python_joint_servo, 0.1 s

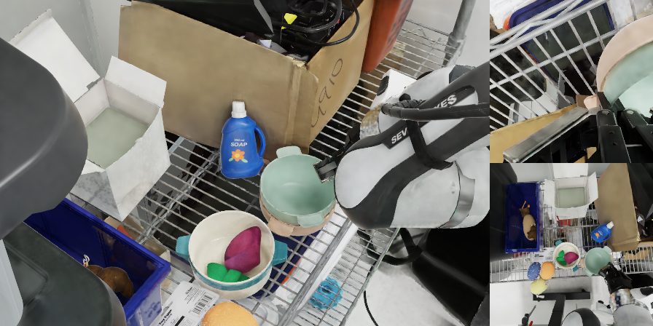R joints -38 45 18 -118 16 192 -24, 630 -254 76, 50 -8 -86, 34 93 11, 5. Camera 352 328 872, 38 -50 -78, -80 -60 0
arm.servo_j([-0.670, 0.793, 0.315, -2.067, 0.285, 3.355, -0.422])
arm.gripper.move(0.005)

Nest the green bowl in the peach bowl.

arm.servo_j([-0.661, 0.797, 0.307, -2.063, 0.285, 3.362, -0.423])
arm.gripper.move(0.000)
